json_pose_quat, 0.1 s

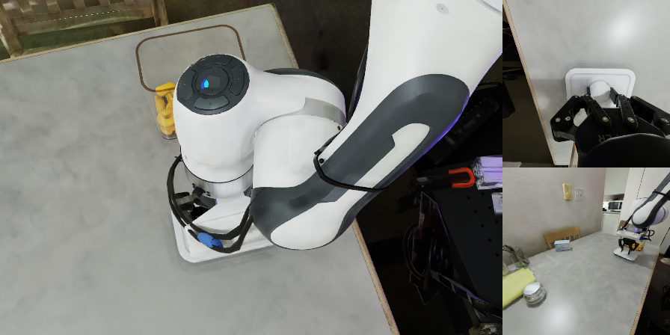R 509 -138 46, 0 0 -100, 100 -3 0, 49. Camera 554 161 819, -12 -43 -90, -96 27 0
{"arm": {"position": [0.509, -0.138, 0.046], "rotation": [0.001, -0.718, -0.696, -0.001], "gripper": 0.049}}

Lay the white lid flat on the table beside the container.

{"arm": {"position": [0.511, -0.139, 0.044], "rotation": [0.002, -0.721, -0.693, 0.001], "gripper": 0.009}}
